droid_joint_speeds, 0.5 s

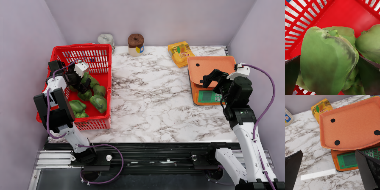R joints 0 45 44 -14 3 15, 307 -302 275, 96 -5 -27, -12 -96 -24, 104. L joints 23 103 68 -22 41 57, 418 387 100, 62 -45 -64, -68 -72 -16, 104. Camera -159 45 959, 49 0 -87, 0 -100 0

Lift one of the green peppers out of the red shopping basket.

[0.00, 0.00, 0.00, 0.00, 0.00, 0.00, 0.00, 0.00, 0.00, 0.00, 0.00, 0.00, -0.01, 0.00]
